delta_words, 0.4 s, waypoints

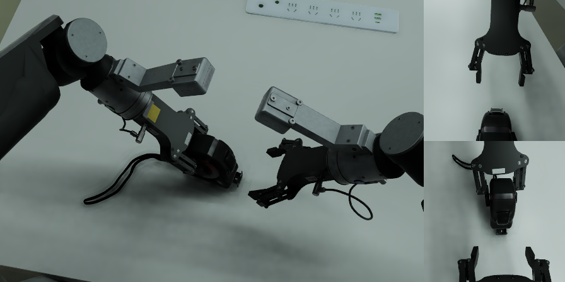R 83 746 376, -59 77 26, 40 0 92, 70. L -13 762 418, 65 74 -19, -29 1 -96, 42. Camera 821, 0 86 50, 100 0 0

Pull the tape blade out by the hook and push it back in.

R right 0 tipaway 0 open 1 L left 4 down 9 tipright 2 close 2
